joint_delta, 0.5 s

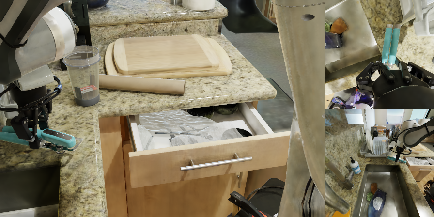R joints 33 20 -20 -118 10 138 153, 575 146 56, 1 0 -100, 55 -83 1, 51. Camera -72 426 555, 57 -62 -54, -73 -68 0

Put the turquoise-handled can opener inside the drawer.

R501465500471485492517460
